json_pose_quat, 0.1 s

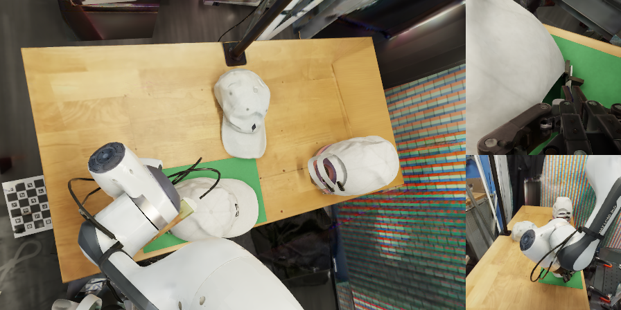R 338 138 30, -33 -49 -81, -70 70 -14, 4. Camera 383 292 886, 19 -35 -92, 15 -91 38
{"arm": {"position": [0.338, 0.138, 0.030], "rotation": [0.251, 0.341, -0.888, 0.177], "gripper": 0.004}}

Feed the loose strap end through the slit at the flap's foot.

{"arm": {"position": [0.338, 0.139, 0.030], "rotation": [0.252, 0.341, -0.888, 0.177], "gripper": 0.018}}
